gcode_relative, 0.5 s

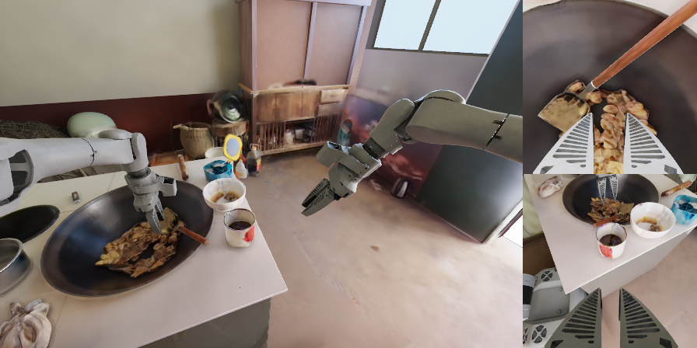R 530 -120 186, 8 52 -85, 99 -15 0, 30. L 607 400 24, 6 1 -100, -98 -19 -6, 53. Base. Camera 46 23 621, 84 0 -55, 0 -100 2

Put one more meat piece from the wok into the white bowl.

T1 G91 G1 X0.0 Y0.0 Z0.0 A0.0 B0.0 C0.0 S32.3
T2 G91 G1 X2.4 Y1.3 Z-17.0 A-0.2 B-0.3 C0.1 S53.7
